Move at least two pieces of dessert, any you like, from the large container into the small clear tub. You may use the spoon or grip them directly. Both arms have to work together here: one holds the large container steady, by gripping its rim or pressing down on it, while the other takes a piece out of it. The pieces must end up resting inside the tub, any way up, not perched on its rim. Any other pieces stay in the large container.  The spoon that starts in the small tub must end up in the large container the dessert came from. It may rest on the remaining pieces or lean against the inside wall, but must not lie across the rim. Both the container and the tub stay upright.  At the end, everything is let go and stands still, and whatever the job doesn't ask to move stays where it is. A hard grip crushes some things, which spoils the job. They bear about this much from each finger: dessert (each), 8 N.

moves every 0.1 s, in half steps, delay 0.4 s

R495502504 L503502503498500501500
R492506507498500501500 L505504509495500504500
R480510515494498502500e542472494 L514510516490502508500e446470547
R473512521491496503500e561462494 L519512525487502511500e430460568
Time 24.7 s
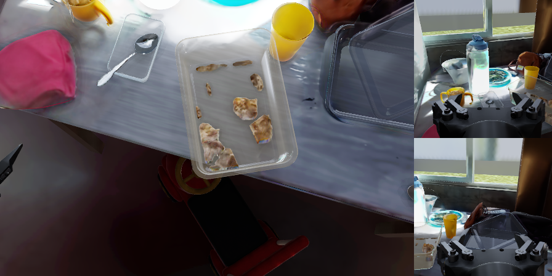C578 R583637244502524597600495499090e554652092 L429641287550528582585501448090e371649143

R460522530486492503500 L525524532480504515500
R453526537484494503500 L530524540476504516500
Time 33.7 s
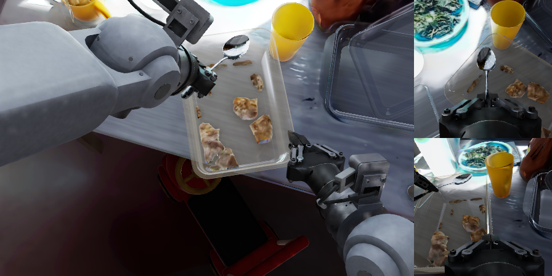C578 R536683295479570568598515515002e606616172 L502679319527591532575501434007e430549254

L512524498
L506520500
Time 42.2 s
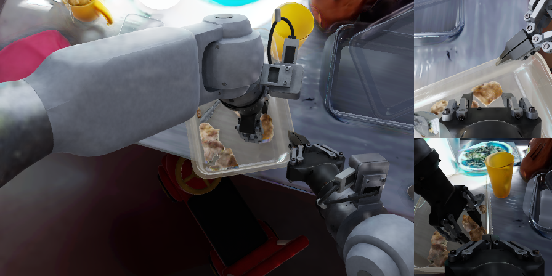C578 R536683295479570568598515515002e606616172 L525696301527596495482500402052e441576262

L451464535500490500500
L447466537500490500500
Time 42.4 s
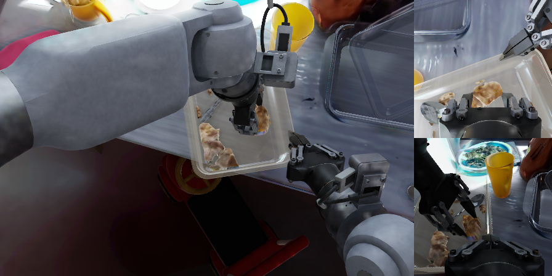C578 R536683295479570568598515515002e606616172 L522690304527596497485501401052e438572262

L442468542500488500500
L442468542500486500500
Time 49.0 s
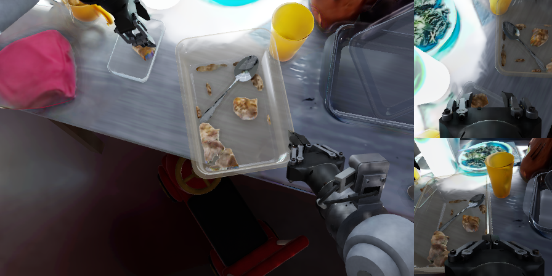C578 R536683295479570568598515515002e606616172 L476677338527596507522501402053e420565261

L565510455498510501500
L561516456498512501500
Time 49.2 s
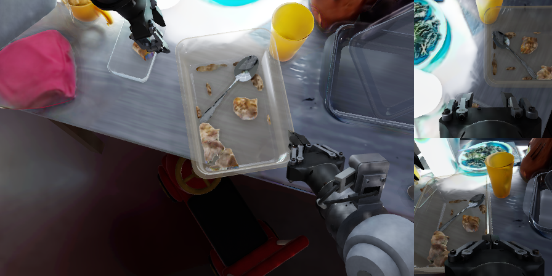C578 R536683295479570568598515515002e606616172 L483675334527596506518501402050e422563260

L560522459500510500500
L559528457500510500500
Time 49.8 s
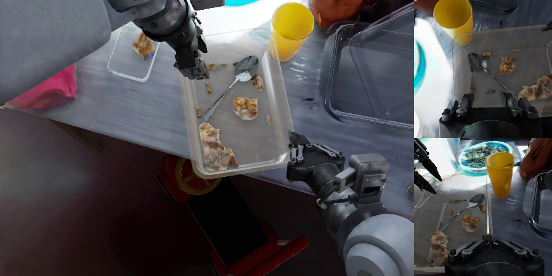C578 R536683295479570568598515515002e606616172 L501678323528596504509501400049e429562260

L525522481500504500500
L522522482501504502500
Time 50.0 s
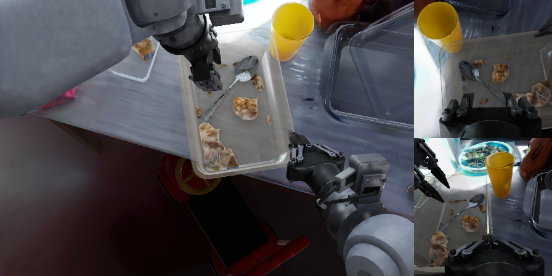C578 R536683295479570568598515515002e606616172 L507681319528596502505501400049e432564260

L520522483498504501500
L516516486
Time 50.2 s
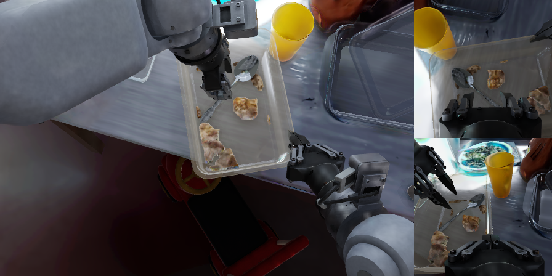C578 R536683295479570568598515515002e606616172 L511684316528596502503501400049e435565260

L512514492500502500500
L513512494
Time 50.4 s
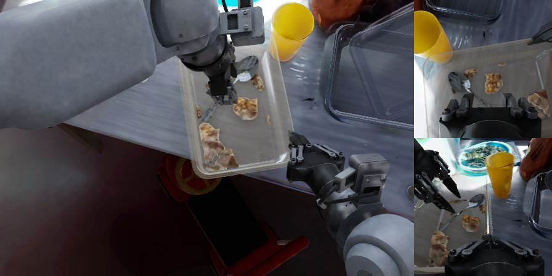C578 R536683295479570568598515515002e606616172 L513686315528596502502501400049e436566261

L512512492
L512512492500504500500
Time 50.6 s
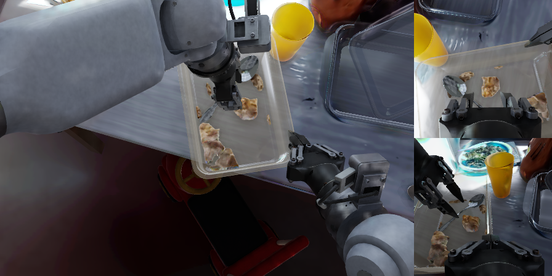C578 R536683295479570568598515515002e606616172 L515688313528596501501501400049e438567261

L512510492
L507508496
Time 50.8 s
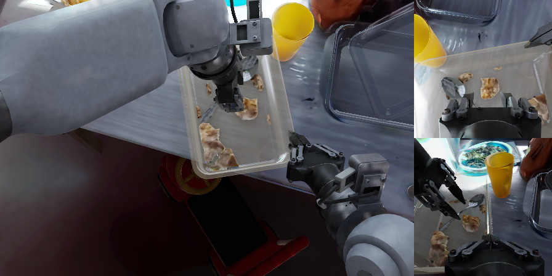C578 R536683295479570568598515515002e606616172 L516689313528596501501501400049e438568261

L503504497e497510503
hold
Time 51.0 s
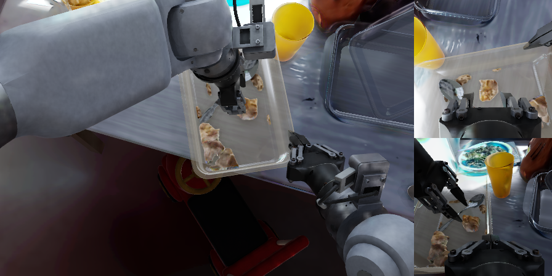C578 R536683295479570568598515515002e606616172 L517690312528596501500501400049e439569261

hold
hold
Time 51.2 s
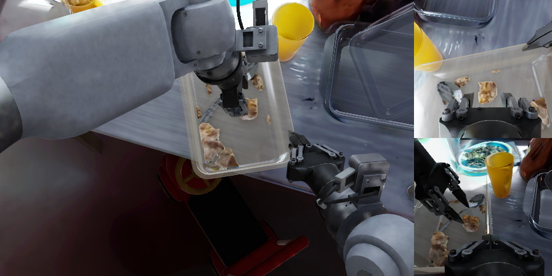C578 R536683295479570568598515515002e606616172 L518690311528596501499501400049e440569261

L498504501
hold
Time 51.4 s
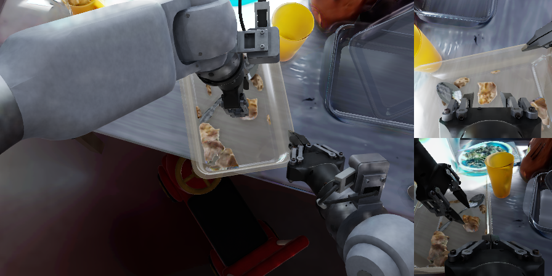C578 R536683295479570568598515515002e606616172 L518690311528596501499501400049e439570261

hold
hold
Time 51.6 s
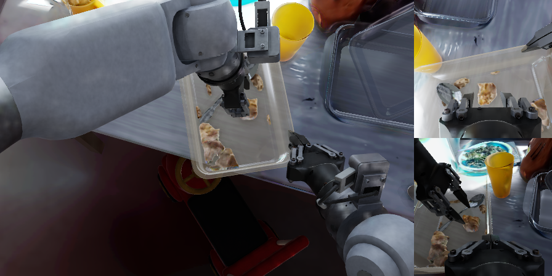C578 R536683295479570568598515515002e606616172 L518690311528596501499501400049e439570261

hold
L500506500
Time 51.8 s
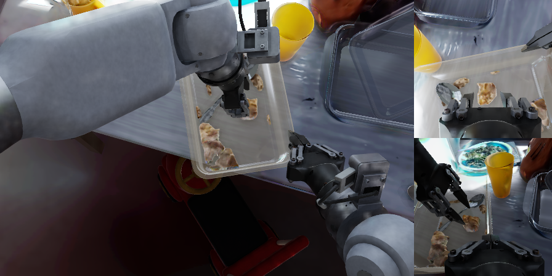C578 R536683295479570568598515515002e606616172 L518691311528596501499501400049e439570261

L500512500
L502522499
L502524499
L500524500
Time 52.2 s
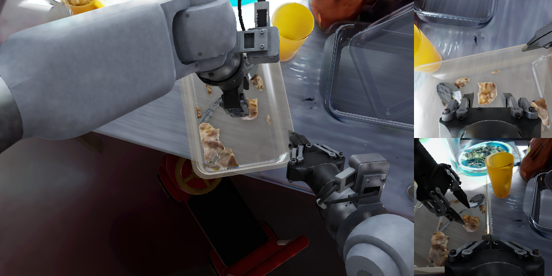C578 R536683295479570568598515515002e606616172 L518691311528596501499501400049e439570261

L500514500
L501510502
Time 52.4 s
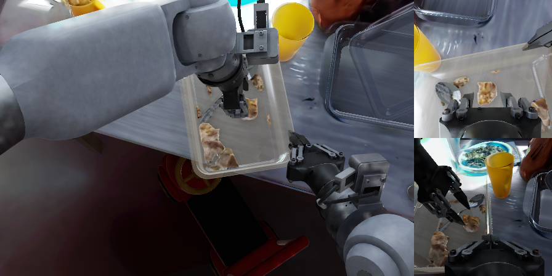C578 R536683295479570568598515515002e606616172 L518692311528596500499501400049e439571261

L501512502
L500516500
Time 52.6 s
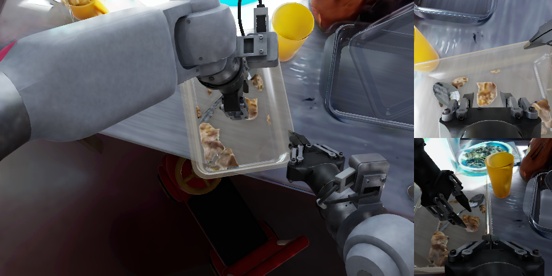C578 R536683295479570568598515515002e606616172 L518695311528596500499501400049e440573262

L500516500e495520504
L500516500e495520504
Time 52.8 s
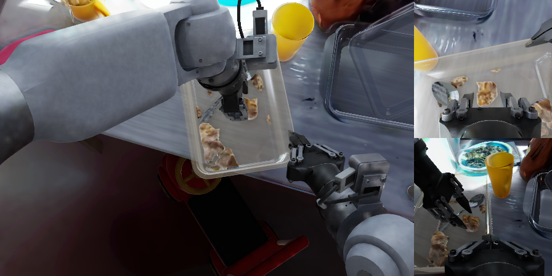C578 R536683295479570568598515515002e606616172 L518696311528596500499501400049e440574262

L502508499
L501502502500500500495
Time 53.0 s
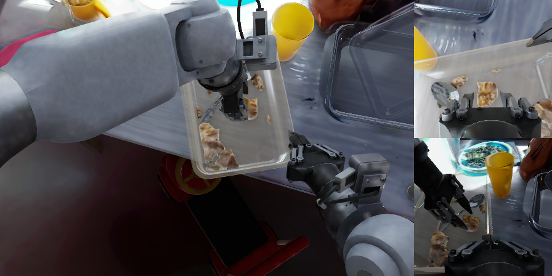C578 R536683295479570568598515515002e606616172 L518697311528596500499501400049e440575262

L501498504500500500495
L503498501500500500495
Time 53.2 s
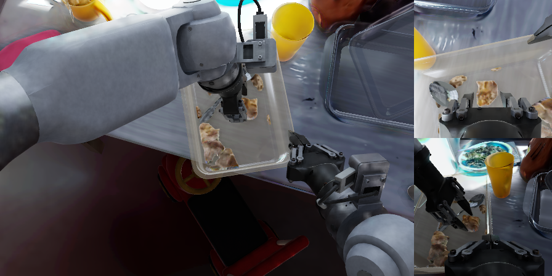C578 R536683295479570568598515515002e606616172 L518699311527596501498501400049e440576262

L504500499500500500495
L502500499500500500495
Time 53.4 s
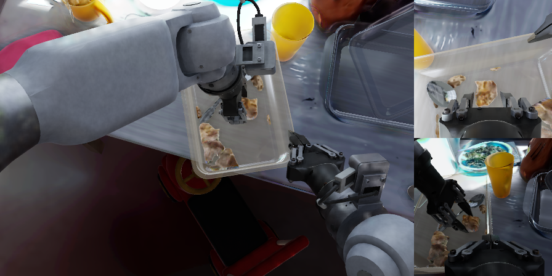C578 R536683295479570568598515515002e606616172 L518700311527596500498501400048e440577262

L502500499500500500495
L502498499500500500495
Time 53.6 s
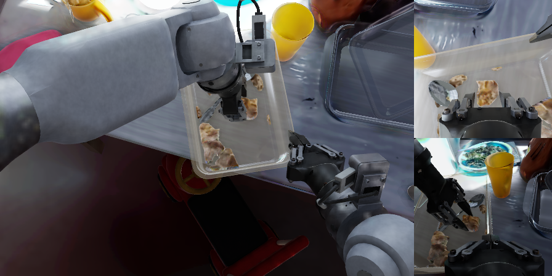C578 R536683295479570568598515515002e606616172 L518700311527596500499501400044e440577262

L502498499500500500495
hold
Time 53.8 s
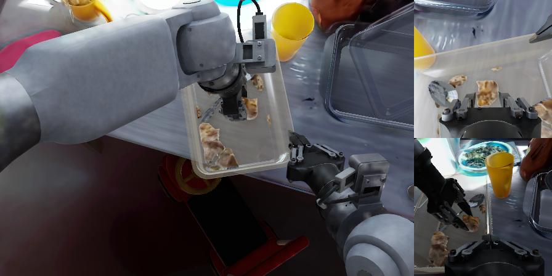C578 R536683295479570568598515515002e606616172 L518700311527596500499501400041e440577262

hold
hold
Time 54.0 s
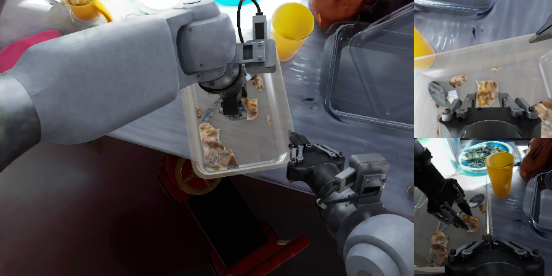C578 R536683295479570568598515515002e606616172 L518700311527596500499501400038e440577262

hold
hold
